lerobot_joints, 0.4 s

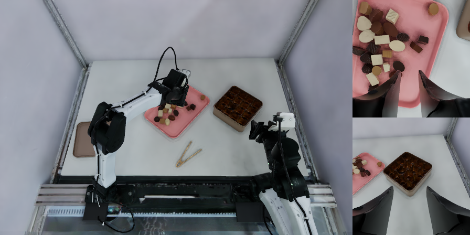R joints 12 10 28 -24 14 4, 211 -301 253, 99 -3 -10, -3 -100 -4, 54. L joints -38 115 91 -28 -4 -13, 403 3 118, 53 -33 -78, -42 -90 9, 30. Camera -171 -3 957, 50 3 -87, 0 -100 -3
{"right_j1.pos": 12.1, "right_j2.pos": 9.6, "right_j3.pos": 27.6, "right_j4.pos": -24.3, "right_j5.pos": 13.7, "right_j6.pos": 4.1, "right_grip.pos": 60, "left_j1.pos": -37.7, "left_j2.pos": 115.2, "left_j3.pos": 90.6, "left_j4.pos": -27.6, "left_j5.pos": -3.5, "left_j6.pos": -13.0, "left_grip.pos": 34}

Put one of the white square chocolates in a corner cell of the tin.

{"right_j1.pos": 12.1, "right_j2.pos": 9.6, "right_j3.pos": 27.6, "right_j4.pos": -24.3, "right_j5.pos": 13.7, "right_j6.pos": 4.2, "right_grip.pos": 60, "left_j1.pos": -30.5, "left_j2.pos": 111.3, "left_j3.pos": 88.7, "left_j4.pos": -43.5, "left_j5.pos": -9.4, "left_j6.pos": -20.0, "left_grip.pos": 33}
